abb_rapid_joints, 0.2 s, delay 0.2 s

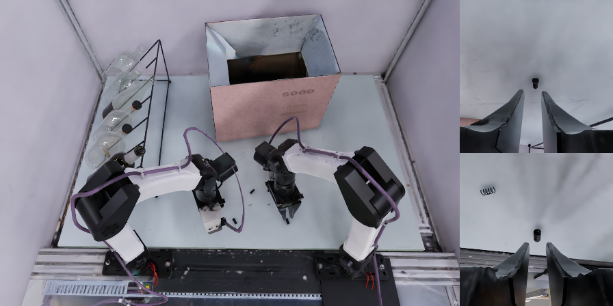R joints 42 102 61 -59 -5 24, 148 -134 29, -18 -6 -98, 30 -95 0, 19. L joints -49 93 53 -48 -5 109, 220 121 32, 10 2 -99, -37 93 -1, 19. Camera -183 9 954, 51 3 -86, 2 -100 -3
T_ROB_R: MoveAbsJ [42.3,102.2,60.8,-59.1,-4.8,24.2], vmax, fine, tool0;
T_ROB_R: g_MoveTo 19.3;
T_ROB_L: MoveAbsJ [-49.5,93.3,53.1,-47.8,-5.4,109.0], vmax, fine, tool0;
T_ROB_L: g_MoveTo 18.9;

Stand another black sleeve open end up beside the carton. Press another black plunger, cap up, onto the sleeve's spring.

T_ROB_R: MoveAbsJ [42.3,102.6,61.1,-59.8,-5.0,24.2], vmax, fine, tool0;
T_ROB_R: g_MoveTo 19.7;
T_ROB_L: MoveAbsJ [-49.4,93.6,53.2,-48.3,-5.4,109.0], vmax, fine, tool0;
T_ROB_L: g_MoveTo 19.6;
